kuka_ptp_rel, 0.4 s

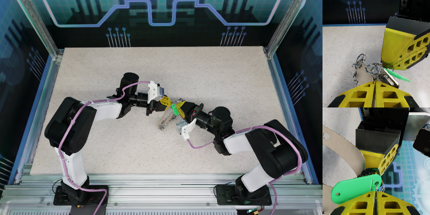R joints 27 90 19 67 -26 -91, 309 -67 164, 60 80 -7, 7 4 100, 3. L joints -28 109 57 24 59 24, 326 -30 151, 0 -97 -25, -100 0 -2, 2. Camera -159 -2 953, 50 1 -86, 0 -100 -1

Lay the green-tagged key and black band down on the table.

R: PTP_REL {A1 -0.08, A2 0.28, A3 0.05, A4 -0.59, A5 -0.09, A6 -0.40}
R: GRIP(0.0)
L: PTP_REL {A1 0.05, A2 -0.02, A3 -0.65, A4 0.43, A5 -0.15, A6 -0.05}
L: GRIP(0.0)
